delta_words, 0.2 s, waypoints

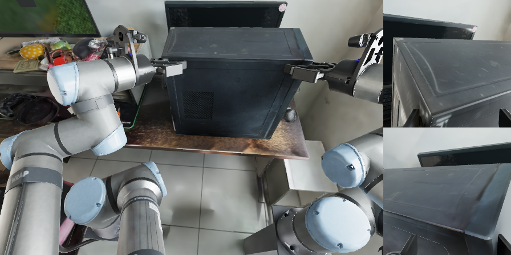R 281 357 458, -47 37 80, 88 24 41, 88. L -66 356 492, 62 37 69, 78 -24 -57, 88. Camera 748, -3 82 58, 100 4 0

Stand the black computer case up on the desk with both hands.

R left 1 up 1 near 5 tipaway 0 L down 1 near 5 tipaway 0
